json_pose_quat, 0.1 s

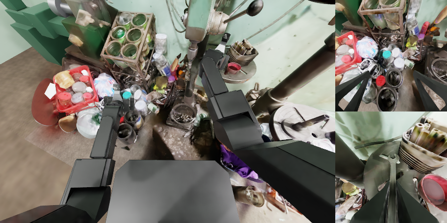R 753 -236 550, 68 -46 -57, -55 -83 2, 14. L 599 282 413, 82 11 -56, 4 -99 -15, 99. Base. Camera 220 25 935, 50 0 -87, 1 -100 0
{"right": {"position": [0.753, -0.236, 0.550], "rotation": [0.143, 0.851, -0.250, 0.440], "gripper": 0.014}, "left": {"position": [0.599, 0.282, 0.413], "rotation": [0.074, -0.882, 0.017, -0.465], "gripper": 0.099}, "base": [0.000, 0.000, 0.000]}

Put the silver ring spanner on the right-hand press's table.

{"right": {"position": [0.754, -0.234, 0.556], "rotation": [0.139, 0.848, -0.249, 0.446], "gripper": 0.000}}
